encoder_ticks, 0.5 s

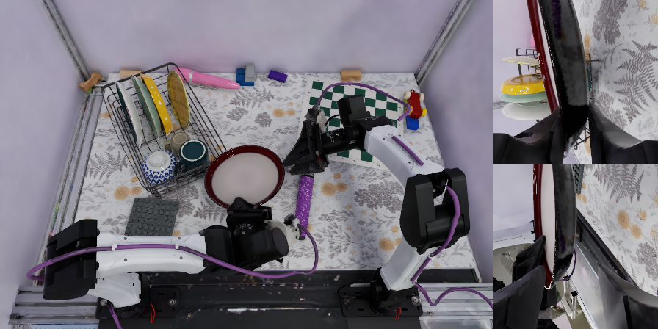R joints 12 101 74 -40 -63 24, 301 -79 182, 0 91 -42, 4 -42 -91, 51. L joints -80 80 52 -26 -55 27, 196 46 168, 86 -20 -46, -49 -16 -86, 18. Camera -161 46 979, 50 -1 -87, -1 -100 1
2182,3197,2891,1594,1336,2323,51,1136,2957,2641,1754,1428,2355,18

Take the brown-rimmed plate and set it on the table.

2199,3236,2945,1528,1287,2284,50,1110,3019,2649,1699,1296,2369,0
